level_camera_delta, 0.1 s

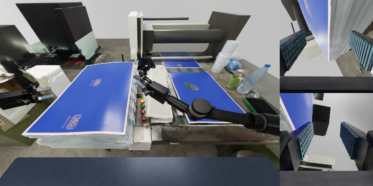R -20 348 464, -73 -2 68, -11 -98 -14, 42. L -589 434 448, 69 30 66, -40 91 1, 66. Base. Camera 647, 0 70 71, 100 1 0

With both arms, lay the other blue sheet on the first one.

R500500500500500500502 L509508504499500503501 B500500500
